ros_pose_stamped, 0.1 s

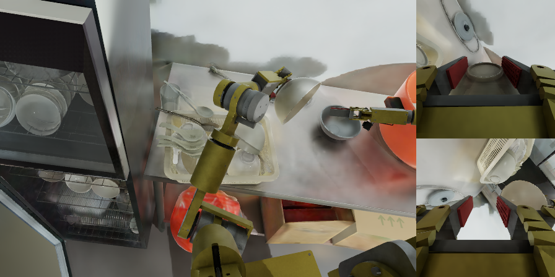R 548 -152 224, 49 80 -36, -54 60 59, 43. L 616 43 296, 48 -72 -51, 19 -48 86, 60. Camera 38 465 939, 53 -20 -82, -20 -97 10
right_pose: {position: {x: 0.5484, y: -0.1521, z: 0.2240}, orientation: {x: -0.138, y: 0.812, z: 0.427, w: 0.372}}
right_gripper: {position: 0.0433}
left_pose: {position: {x: 0.6158, y: 0.0431, z: 0.2959}, orientation: {x: 0.843, y: 0.206, z: 0.168, w: 0.468}}
left_gripper: {position: 0.0603}

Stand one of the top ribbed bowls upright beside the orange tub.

right_pose: {position: {x: 0.5444, y: -0.1448, z: 0.2412}, orientation: {x: -0.104, y: 0.798, z: 0.477, w: 0.354}}
right_gripper: {position: 0.0451}
left_pose: {position: {x: 0.6012, y: 0.0297, z: 0.2725}, orientation: {x: 0.801, y: 0.344, z: 0.057, w: 0.487}}
left_gripper: {position: 0.0196}
